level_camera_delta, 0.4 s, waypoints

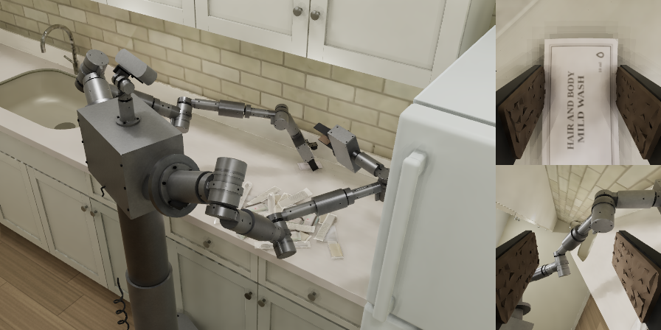R 244 945 1569, -57 -1 82, 34 91 25, 51. L 263 1258 1848, 46 88 9, 18 1 -98, 46. Camera 1275, 0 56 83, 100 0 0

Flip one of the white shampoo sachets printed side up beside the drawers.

R497502502499499500499 L502500500501501500496
